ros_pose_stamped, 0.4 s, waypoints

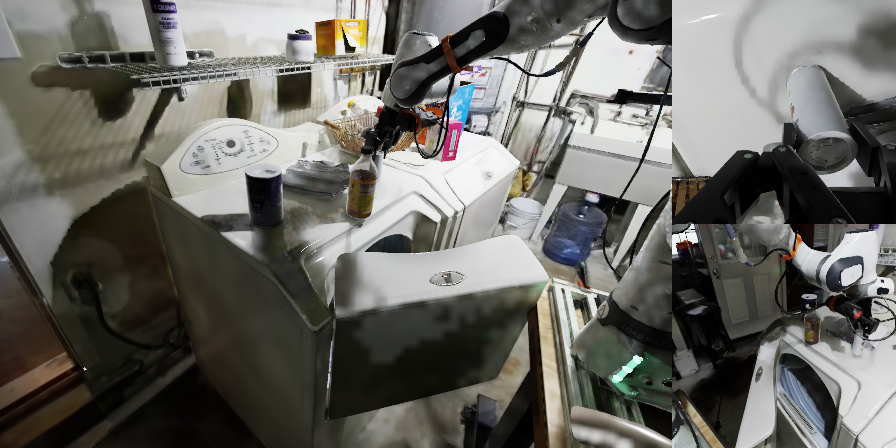R 634 -284 95, 24 -12 -96, 43 90 -1, 41. Camera 349 637 435, 34 -78 -53, -90 -43 5
pose: {position: {x: 0.6336, y: -0.2840, z: 0.0952}, orientation: {x: 0.218, y: 0.967, z: -0.032, w: 0.130}}
gripper: {position: 0.0414}

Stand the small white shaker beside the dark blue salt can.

pose: {position: {x: 0.6604, y: -0.2240, z: 0.2113}, orientation: {x: 0.209, y: 0.969, z: -0.028, w: 0.128}}
gripper: {position: 0.0013}
